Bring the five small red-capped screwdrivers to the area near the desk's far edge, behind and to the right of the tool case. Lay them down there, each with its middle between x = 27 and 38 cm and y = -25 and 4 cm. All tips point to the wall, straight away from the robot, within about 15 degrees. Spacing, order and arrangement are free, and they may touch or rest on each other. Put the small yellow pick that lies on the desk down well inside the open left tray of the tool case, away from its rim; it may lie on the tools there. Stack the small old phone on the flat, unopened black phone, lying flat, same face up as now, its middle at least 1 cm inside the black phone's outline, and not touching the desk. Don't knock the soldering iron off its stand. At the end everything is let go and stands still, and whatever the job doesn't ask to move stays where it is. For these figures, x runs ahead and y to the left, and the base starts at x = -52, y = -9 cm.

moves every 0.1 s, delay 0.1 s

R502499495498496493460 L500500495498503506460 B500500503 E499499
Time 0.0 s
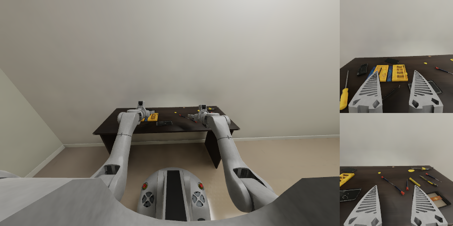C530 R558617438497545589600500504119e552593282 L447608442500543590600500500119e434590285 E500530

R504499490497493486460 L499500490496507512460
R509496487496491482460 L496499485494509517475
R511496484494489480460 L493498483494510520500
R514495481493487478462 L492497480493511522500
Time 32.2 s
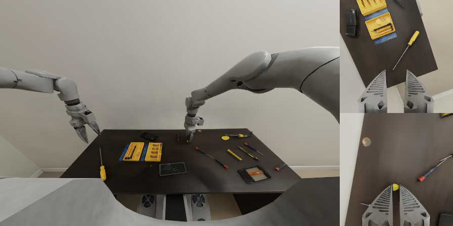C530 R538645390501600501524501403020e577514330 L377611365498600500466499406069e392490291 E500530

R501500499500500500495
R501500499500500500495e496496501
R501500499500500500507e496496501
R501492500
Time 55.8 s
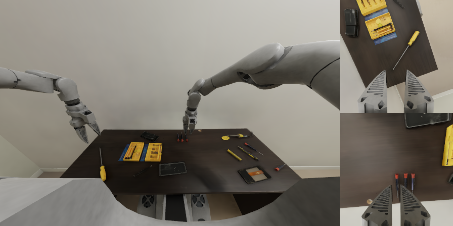C530 R541630399501599512401499514025e584509328 L377611365498600500466499406069e392490291 E500530

R560493489499535500500
R562492488500538501500e543492480
R564492487500539500500e543495478
R563493485499539501500
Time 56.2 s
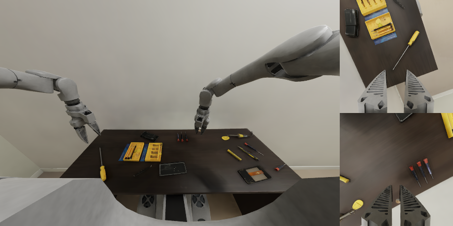C530 R565627395506599510421498561026e599504321 L377611365498600500466499406069e392490291 E500530

R563494485499539501500
R563494484499539501500
R562494484500538501500
R561494483500538501500
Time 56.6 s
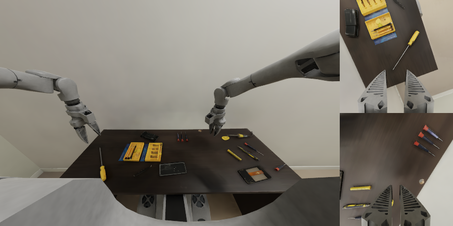C530 R591625391509599507465497594026e611503312 L377611365498600500466499406069e392490291 E500530

R560495482500539502500e524510479
R561497482500539502500e521514481
R561500481500539502500
R559502481499539502500
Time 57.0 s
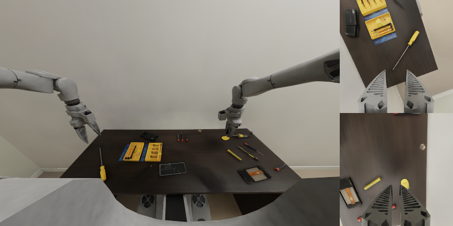C530 R617624385510599504519494598026e619507305 L377611365498600500466499406069e392490291 E500530

R558505483500539501500
R559510482500539501500
R555513484500536501500
R552514485500533500500
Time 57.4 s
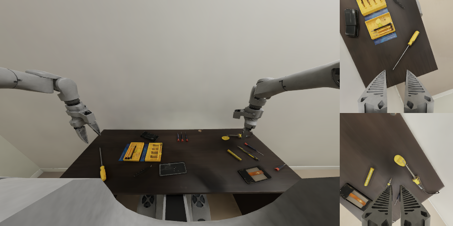C530 R641626380509600500567494574026e621514303 L377611365498600500466499406069e392490291 E500530

R540517488500526500500e497528504
R531521490500520500500e495529506
R518526486498512500500
R503526491498505501500
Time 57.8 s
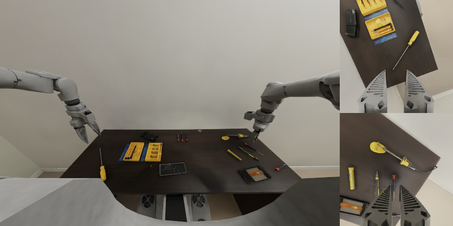C530 R655632376510600498586492551026e620522305 L377611365498600500466499406069e392490291 E500530

R497515498
R497506499
R495502501
R495502501
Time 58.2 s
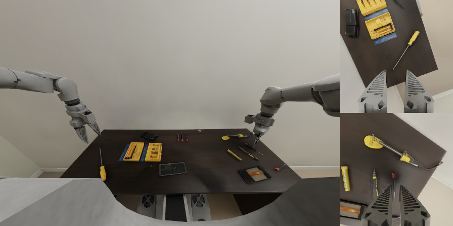C530 R656636375510599497586493550026e619526306 L377611365498600500466499406069e392490291 E500530

R495502501
R495502501
R496501501
R497500501
hold
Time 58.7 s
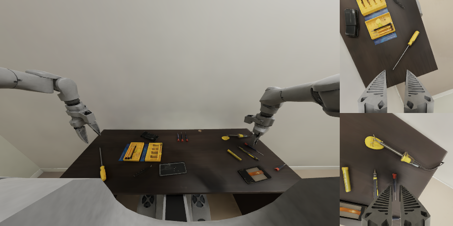C530 R655636376509600498586493550026e619526306 L377611365498600500466499406069e392490291 E500530

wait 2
R499505500500499500500
R498510501500497500500
R498513500500497500500
R500513500
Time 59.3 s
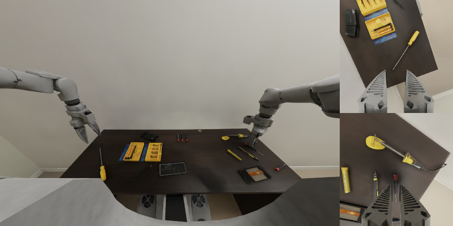C530 R654639376509600498585494553026e619527306 L377611365498600500466499406069e392490291 E500530

R500511499
R502509499
R502505500500499500488
R502503500500499500488
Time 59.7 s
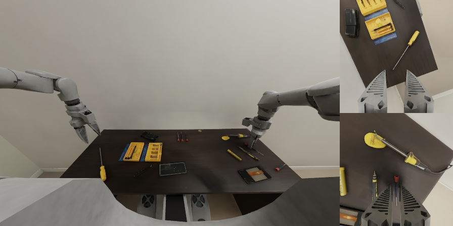C530 R653642376508600498584494553019e618529306 L377611365498600500466499406069e392490291 E500530

R502501500500500500487
R502500499500500500494
hold
hold
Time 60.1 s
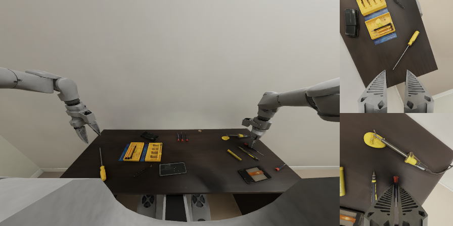C530 R654643376508600498584494554009e619528306 L377611365498600500466499406069e392490291 E500530

hold
R501493499
R501487499
R502477499
R501470499
R500474500
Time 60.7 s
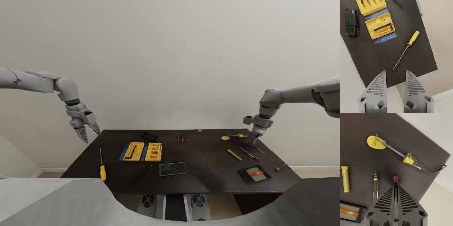C530 R654635376509600499584494554009e620525305 L377611365498600500466499406069e392490291 E500530

R500481499
R500490498
R500496498
R500499497
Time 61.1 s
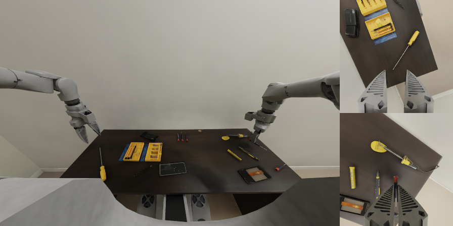C530 R654630377508600499584493554009e621521304 L377611365498600500466499406069e392490291 E500530

R500500497
R501500497
R501500497
R501500498
hold
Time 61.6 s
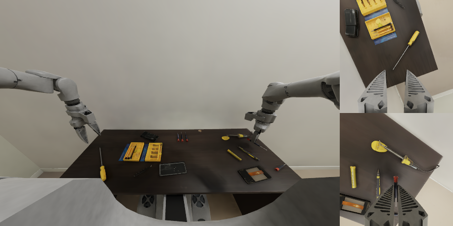C530 R654630376508600499584494554009e621521304 L377611365498600500466499406069e392490291 E500530

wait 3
R495499501500497500500
R490498502500494500500
R481496505500488500500
R475494509500482500500
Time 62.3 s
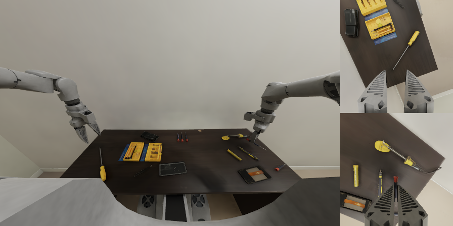C530 R651630376508600498581495559009e622519303 L377611365498600500466499406069e392490291 E500530

R465491513500476500500
R456489513500472500500
R447488514500467501500
R443489515499464501500
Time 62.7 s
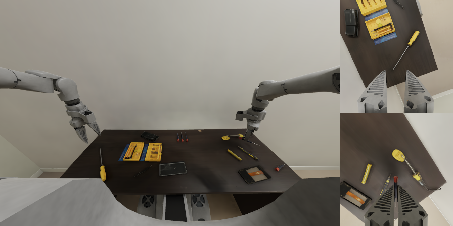C530 R635626380510599500550495587009e622513302 L377611365498600500466499406069e392490291 E500530

R441493515499464501500
R441497514499463500500e494495507
R442499512499463500500e492498510
R440502510498464500500
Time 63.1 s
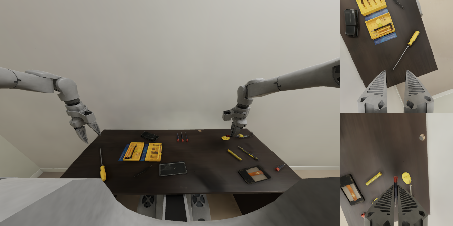C530 R612624386510599505500495600009e620509305 L377611365498600500466499406069e392490291 E500530

R441505510498464500500
R440506511498463500500
R440507511499463499500
R441507513500463499500
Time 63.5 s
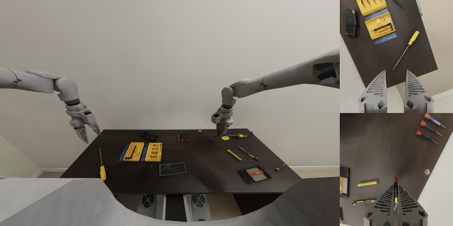C530 R593625390509599506456498590009e615508310 L377611365498600500466499406069e392490291 E500530

R439508514500463500500
R439508513500463500500
R439509511500463500500
R438509510499463500500e469517521
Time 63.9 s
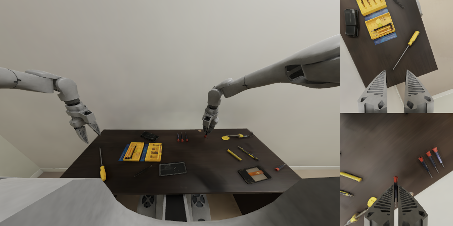C530 R568627396507599511413501549009e603510319 L377611365498600500466499406069e392490291 E500530

R441509509499466501500e468519520
R447512505499469501500
R456518503499475501500
R464526501499481501500
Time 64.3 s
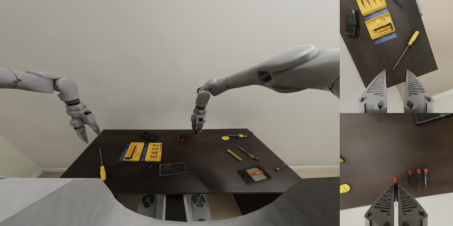C530 R549631401503599514400502508009e592516326 L377611365498600500466499406069e392490291 E500530

R477529498499490501500
R485528496499496502500
R490521497
R492514497
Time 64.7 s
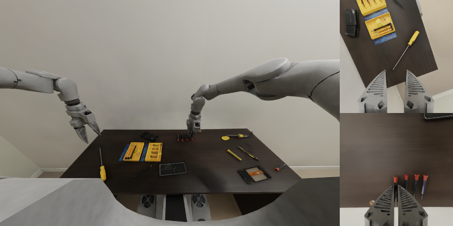C530 R545640401502599514400502499009e586522328 L377611365498600500466499406069e392490291 E500530

R493508498499500502519
R494505498499500502519
R493503497499499502512
R493502497
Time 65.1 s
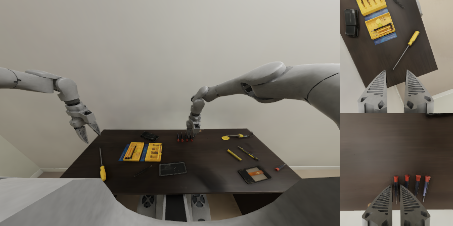C530 R545642401502599513400502499026e585523328 L377611365498600500466499406069e392490291 E500530

R493502497
R493502497
R495501498
R496501498
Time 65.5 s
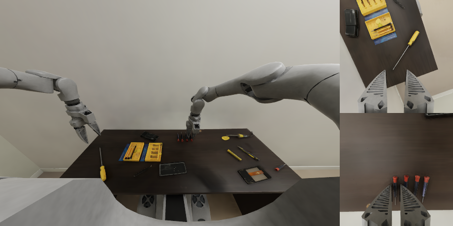C530 R544642400501599513400501499026e585524328 L377611365498600500466499406069e392490291 E500530

R498500499
hold
hold
hold
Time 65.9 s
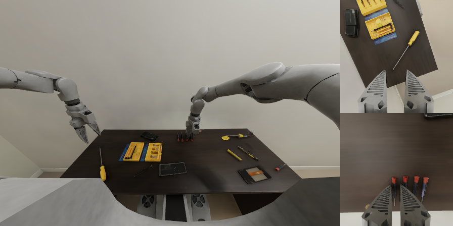C530 R543643400500599513400501498026e586523328 L377611365498600500466499406069e392490291 E500530

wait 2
R500491501
R500482501
R510469496500503499500
R522462491500506498500
R544474485500511499500
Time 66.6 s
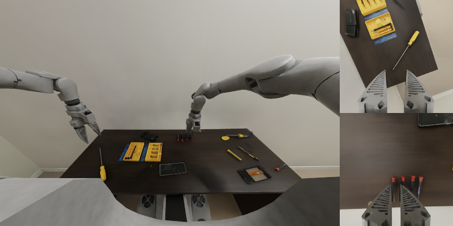C530 R544635398500599512400500500026e589518327 L377611365498600500466499406069e392490291 E500530

R561489477499516499500
R568496472498518499500
R567496471498518500500e549498465
R567497471498518500500e547503461
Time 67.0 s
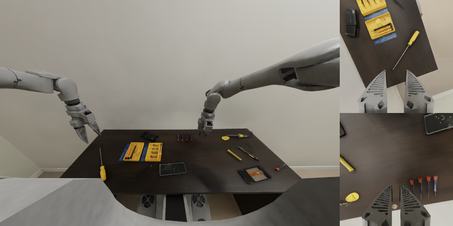C530 R569630387503600509403500523026e609511315 L377611365498600500466499406069e392490291 E500530

R567498470498518500500
R569499469499518500500
R567498470499518500500
R567497470498518500500
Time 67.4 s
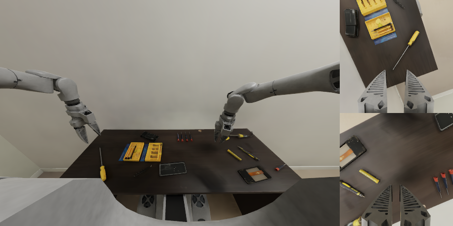C530 R595630374503600506411500546026e624513299 L377611365498600500466499406069e392490291 E500530

R567497470498518500500
R567498469499517500500
R567498469499517500500
R566498468498518501500
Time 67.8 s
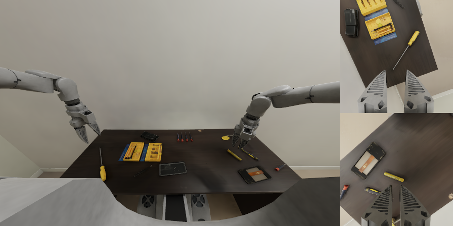C530 R621630362503600503425500566026e632518283 L377611365498600500466499406069e392490291 E500530

R566499468498518501500
R567500467498518501500
R567500465498517501500
R565500465498517500500
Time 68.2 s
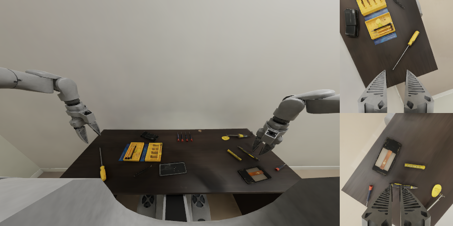C530 R644630352501600502440499580026e635523272 L377611365498600500466499406069e392490291 E500530

R564501465498517500500
R552505473499514501500
R540510481500511501500
R524517485498506500500
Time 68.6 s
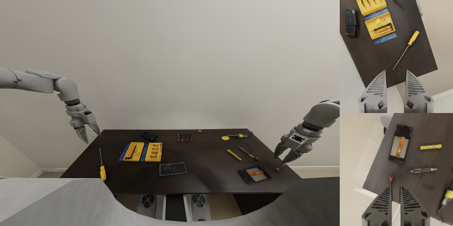C530 R669632340500600501460499592026e635524270 L377611365498600500466499406069e392490291 E500530

R511520491498503500500
R504513495
R502505496
hold
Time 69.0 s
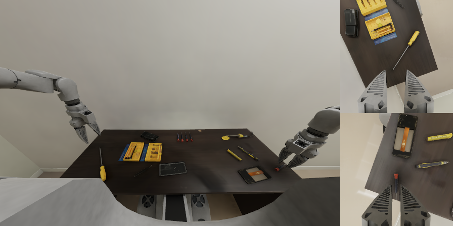C530 R671637338500600499462501593026e635525272 L377611365498600500466499406069e392490291 E500530

hold
hold
R498505501
R496510500
R497512499
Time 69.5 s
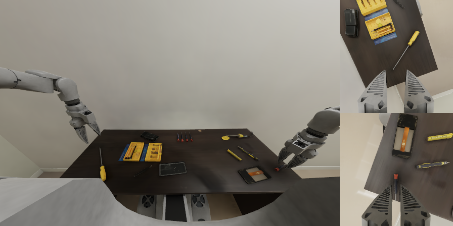C530 R671638338499600499462500593026e635525273 L377611365498600500466499406069e392490291 E500530

R499512498
R501511498
R502509498
R501505499500500500481
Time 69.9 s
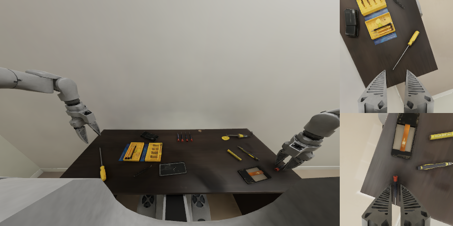C530 R670643338499600499462501593026e634525274 L377611365498600500466499406069e392490291 E500530

R501501500500500500481
R501500500500500500494
hold
hold
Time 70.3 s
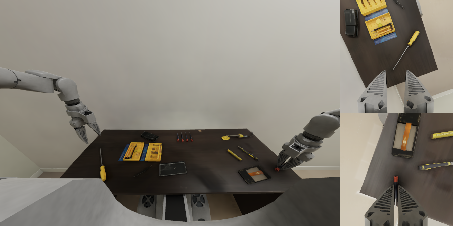C530 R670643338499600499462501593009e634525274 L377611365498600500466499406069e392490291 E500530

hold
R500493501
R500486500
R500477498
R501472497
R501476498
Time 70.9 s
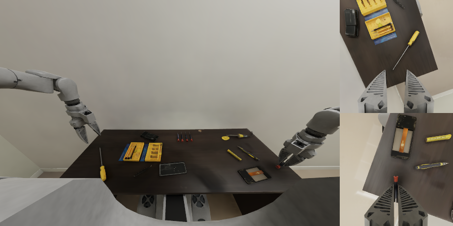C530 R670635339499600500462500593009e635525272 L377611365498600500466499406069e392490291 E500530

R502482498
R502491497
R502498497
R502500495
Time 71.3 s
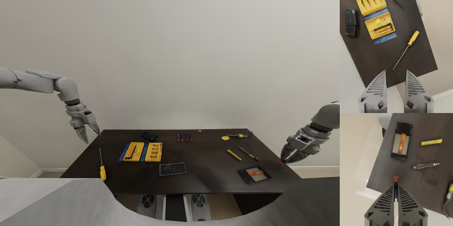C530 R670630339498600501463499593009e635524270 L377611365498600500466499406069e392490291 E500530

R502500495
R502500496
R502500496
R502500497
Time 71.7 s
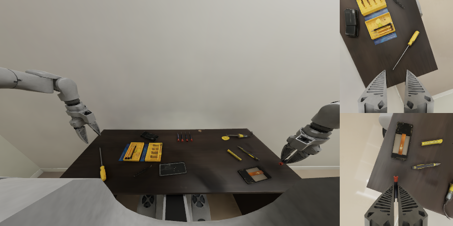C530 R670630339499600500462500593009e635524270 L377611365498600500466499406069e392490291 E500530

R501500498
hold
hold
hold
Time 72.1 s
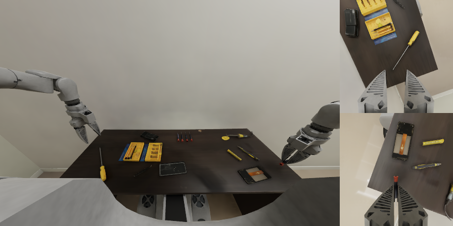C530 R670630338499600499462500593009e635524270 L377611365498600500466499406069e392490291 E500530

hold
R494501503500498499500
R487501507500496499500
R473500515501493500500
R464500519500490499500
R451500526501486499500
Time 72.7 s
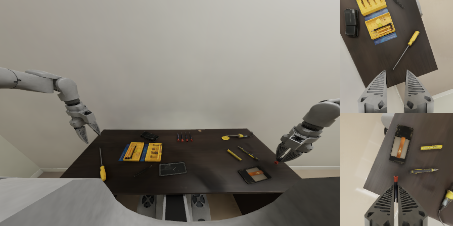C530 R660630344500600500453500589009e635524270 L377611365498600500466499406069e392490291 E500530

R444500530501484499500
R440500533501483499500e499480521
R437501534501482499500e497478528
R436499536502481499500
